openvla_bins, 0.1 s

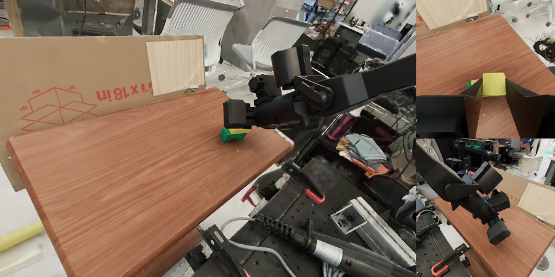R 93 -47 562, -40 7 91, 91 -1 41, 24. Camera 367, 28 -71 -64

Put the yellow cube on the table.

128 124 123 128 129 129 0
